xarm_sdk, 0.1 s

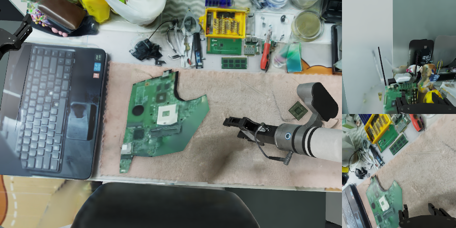R 239 -164 62, 18 53 -83, -41 -72 -55, 51. L 427 334 210, 94 -23 -26, -24 -97 1, 63. Camera 148 5 856, 15 -1 -99, 5 -100 2
right.set_servo_cartesian([238.5, -164.0, 62.1, -146.3, 5.2, -26.2])
right.set_gripper_position(690)
left.set_servo_cartesian([426.9, 334.3, 210.1, 177.8, -74.8, -11.6])
left.set_gripper_position(850)

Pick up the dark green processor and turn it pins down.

right.set_servo_cartesian([256.7, -215.7, 71.0, -155.5, 5.1, -30.2])
right.set_gripper_position(699)
